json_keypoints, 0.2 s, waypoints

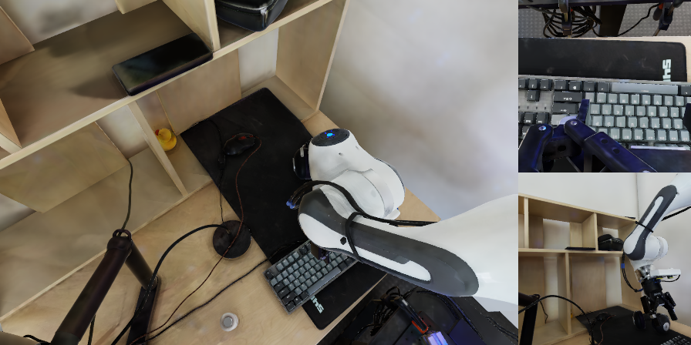R 417 -36 169, -46 8 -88, 11 99 3, 88. Camera 441 219 885, 34 -30 -89, -65 -76 1
{"arm": {"points": [471.9, -44.7, 275.0, 411.1, -89.2, 167.1, 422.4, 18.1, 170.5]}}

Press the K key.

{"arm": {"points": [464.0, -44.3, 282.5, 401.8, -90.5, 176.1, 413.4, 16.8, 177.5]}}
